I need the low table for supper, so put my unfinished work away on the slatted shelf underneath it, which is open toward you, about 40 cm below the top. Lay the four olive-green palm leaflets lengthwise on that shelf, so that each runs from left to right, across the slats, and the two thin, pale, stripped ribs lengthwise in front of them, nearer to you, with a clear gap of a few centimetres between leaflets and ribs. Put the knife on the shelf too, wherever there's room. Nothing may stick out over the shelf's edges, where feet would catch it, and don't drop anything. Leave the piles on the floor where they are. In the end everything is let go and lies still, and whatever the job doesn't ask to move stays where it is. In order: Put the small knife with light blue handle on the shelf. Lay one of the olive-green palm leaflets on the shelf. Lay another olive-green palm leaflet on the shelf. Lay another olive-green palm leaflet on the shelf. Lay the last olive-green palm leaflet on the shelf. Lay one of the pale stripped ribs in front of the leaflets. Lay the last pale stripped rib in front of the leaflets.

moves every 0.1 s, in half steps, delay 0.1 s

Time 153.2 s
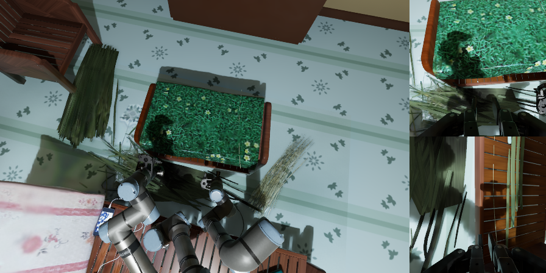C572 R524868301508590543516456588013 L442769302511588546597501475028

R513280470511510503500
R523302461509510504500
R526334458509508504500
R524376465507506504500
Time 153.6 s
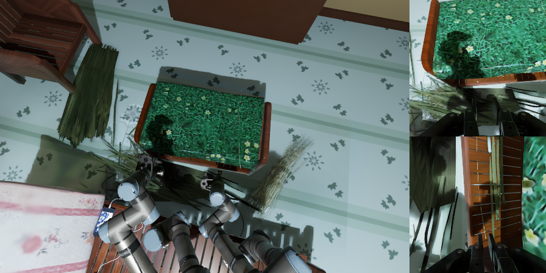C572 R525842298509588547520452585013 L442769302511588546597501475028

R516420475505504503500
R510452485
R504476493
R501488498
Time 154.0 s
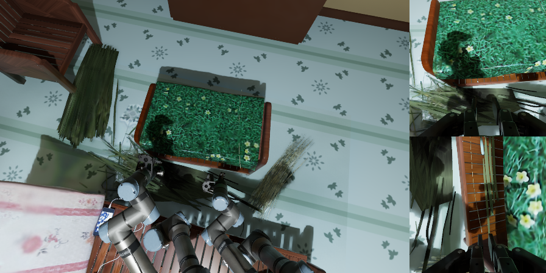C572 R528830294508587549523451584013 L442769302511588546597501475028

R500494500
hold
hold
hold
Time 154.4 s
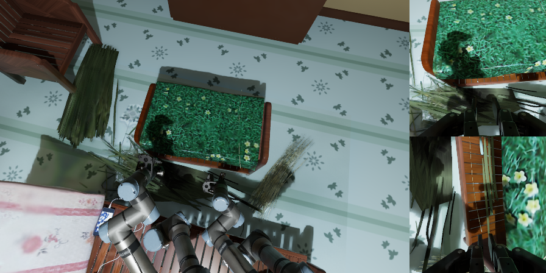C572 R528829294508587549523451584013 L442769302511588546597501475028

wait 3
R499498502
R495492514499506502500
R492482531495514505500
R488472555492524508500
R485462578487534512500
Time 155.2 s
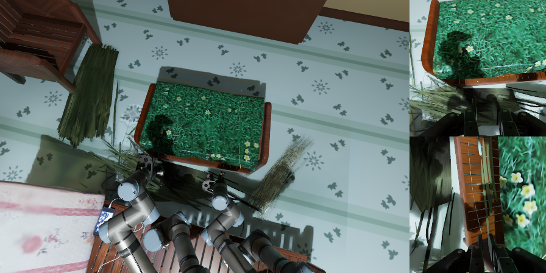C572 R527828296509587549525451583013 L442769302511588546597501475028

R486454603484544517500
R490448627482554519500
R497446646479562522500
R508448663478570525500
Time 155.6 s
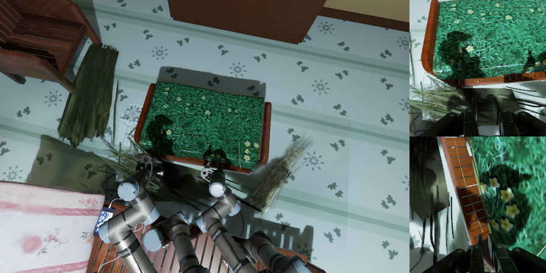C572 R525822307511590542542458580013 L442769302511588546597501475028

R520452677476576525500
R537458687476580527500
R554468690476584527500
R573478690476586527500
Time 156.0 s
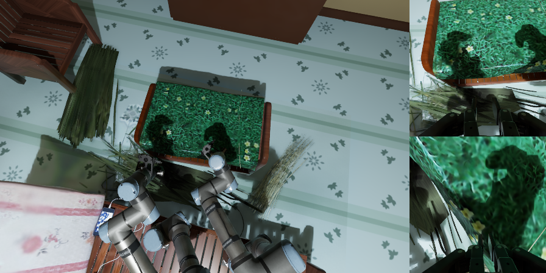C572 R526816328512595529568471567013 L442769302511588546597501475028

R590488683476588525500
R603498671476586525500
R614506656477584523500
R619514638477580523500
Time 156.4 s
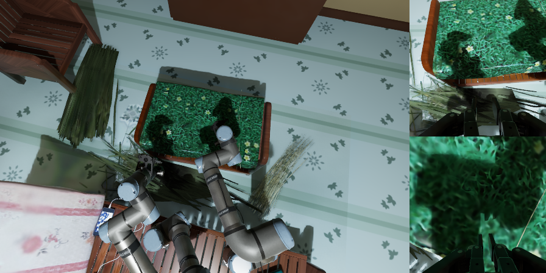C572 R536813350509598516590485540013 L442769302511588546597501475028

R618518620478574520500
R615522600482566517500
R603524578483558515500
R588522560487546512500
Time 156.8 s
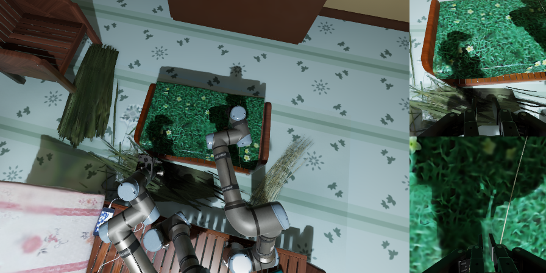C572 R549815366504600505599495511013 L442769302511588546597501475028

R566518540490534509500
R543514524493522506500
R526510514497512503500
R514506507498506501500
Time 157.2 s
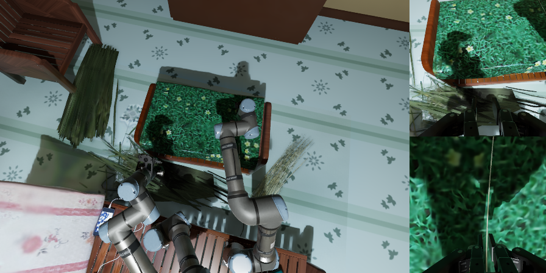C572 R558816372500600500600500495013 L442769302511588546597501475028

R507506502
R504504501
R504504499
R504504499
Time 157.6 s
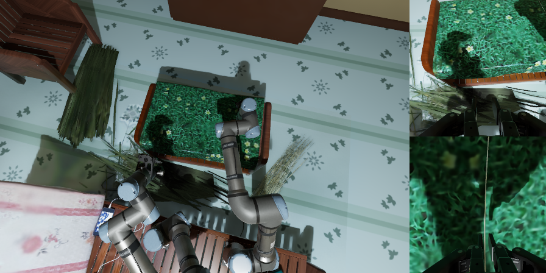C572 R559817372500600500600500494013 L442769302511588546597501475028

hold
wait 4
R500508500500500500508
R500512500500500500508
R501518502500500500508
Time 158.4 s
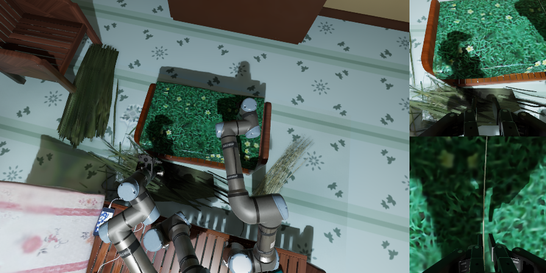C572 R559818372500600500600500493013 L442769302511588546597501475028

R501520502500500500508
R501520502
R501518502
R500518500
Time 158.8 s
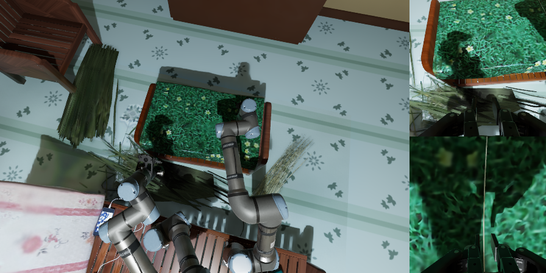C572 R559820372500600500600499493021 L442769302511588546597501475028

R500516500
R500516500
R500514500
R501512502
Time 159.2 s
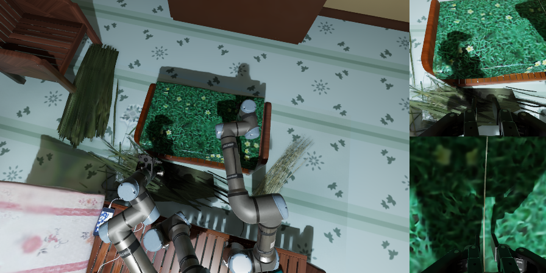C572 R559822372501600499600499493021 L442769302511588546597501475028

R499510502
R499510502
R498508501
R498508501
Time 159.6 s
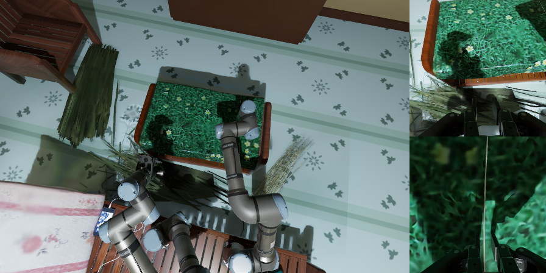C572 R559823372500600499600499493021 L442769302511588546597501475028

R500508500
R498508501
R498508501
R499508502
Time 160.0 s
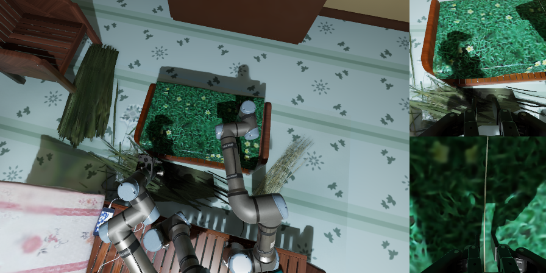C572 R559825372501600499600499493021 L442769302511588546597501475028

R499508502
R499508502
R498508501
R500506500
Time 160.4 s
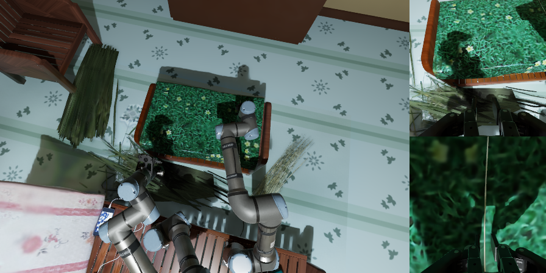C572 R559825372500600500600499493021 L442769302511588546597501475028

R500506500
R500500500
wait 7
R500500500501500502479
R501500502501500502479
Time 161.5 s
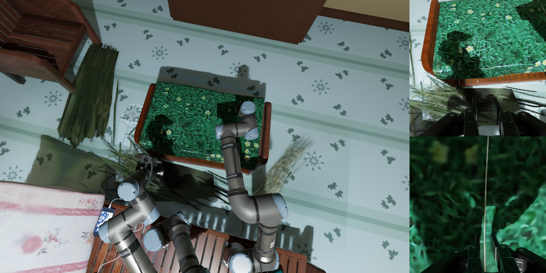C572 R559825372500600500600500493021 L442769302511588546597501475028

R501500502501500502479
hold
R498500501500500500492
hold
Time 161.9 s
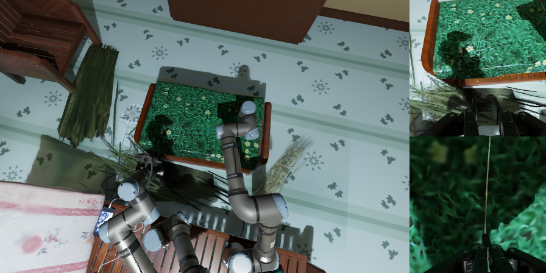C572 R560825372500600500600500493001 L442769302511588546597501475028

hold
R498488501
R498476501
R498464501
R498454501
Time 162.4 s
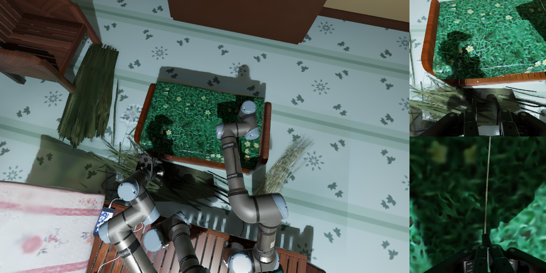C572 R560825372500600499600500493001 L442769302511588546597501475028

R498450499
R498452499
R498462499
R498472501
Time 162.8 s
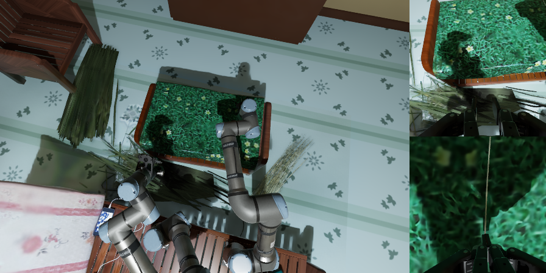C572 R560820372500600499600500493001 L442769302511588546597501475028

R498480501
R498486501
R498488501
R498488501
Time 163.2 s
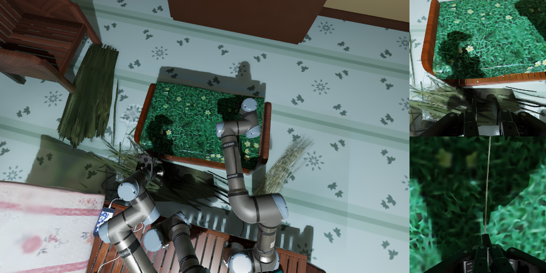C572 R560819372500600499600500493001 L442769302511588546597501475028

R498490501
R498492501
R498496501
hold
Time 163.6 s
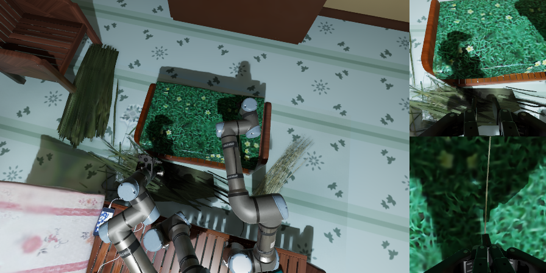C572 R559817372500600500600500493001 L442769302511588546597501475028

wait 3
R498500499500498500499
R485498491502492499499
R470492481503482497499
R452488465507470494499
R433482449510458491499
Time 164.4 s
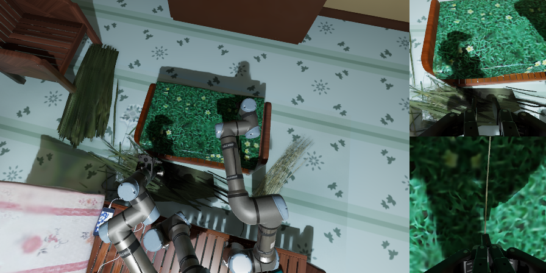C572 R558817371500600501600500496001 L442769302511588546597501475028

R416480431513446488499
R402478412515436486499
R395480393516426483499
R392484373518420481499
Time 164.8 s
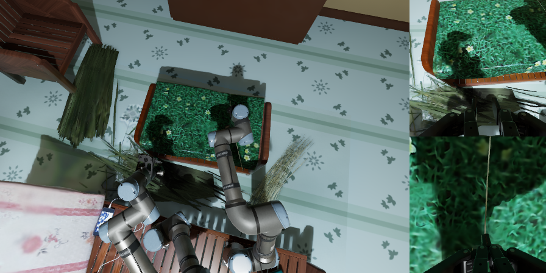C572 R548814364504600506598495517001 L442769302511588546597501475028

R396490356519414478499
R402498340521410476499
R413508328521408476499
R428518320520408474499
